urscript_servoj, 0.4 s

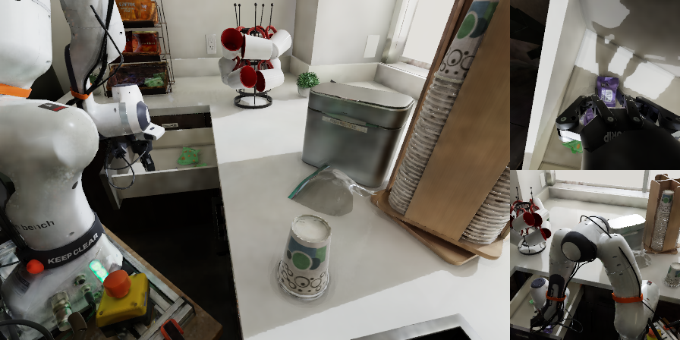R joints 31 28 5 -142 -19 169 74, 353 294 -151, 1 0 -100, 34 94 0, 46. Camera -64 -502 407, 68 48 -55, 58 -81 0
servoj([0.5464, 0.4812, 0.0870, -2.4714, -0.3366, 2.9569, 1.2929])
rq_move(124)

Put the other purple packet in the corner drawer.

servoj([0.5470, 0.4748, 0.0871, -2.4755, -0.3364, 2.9552, 1.2934])
rq_move(123)
